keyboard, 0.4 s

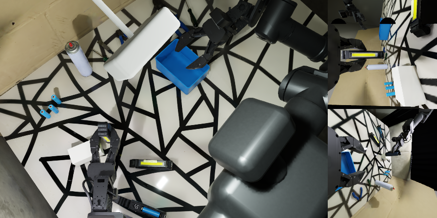R 66 972 472, -72 57 -40, -49 -1 87, 70. L -190 1001 222, -1 26 97, -100 0 -1, 35. Camera 1201, 0 96 29, 100 0 0

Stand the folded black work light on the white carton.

L> a67 f5 s27 k1 q6 x6
